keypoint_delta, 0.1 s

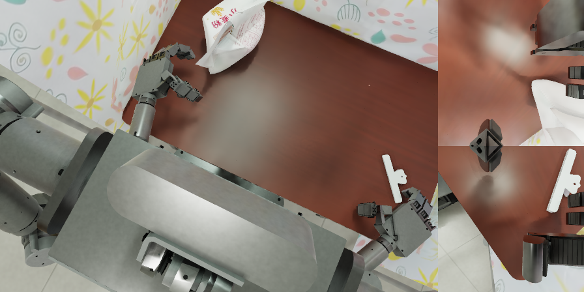R 483 891 -40, -8 98 19, -100 -7 -3, 123, tips -60 -29 152, -104 -171 146, -78 -189 143, -6 -90 63. L -90 820 330, 72 68 -13, -25 44 87, 124, tips -61 49 146, -93 188 127, -71 214 122, -11 105 33. Camera 932, 0 99 17, 100 0 0

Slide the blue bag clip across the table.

R500502500500500500500500501t499500500i500499500m500500500r500500500 L500500500499502504501498496t500501500i500501500m500500500r500500500
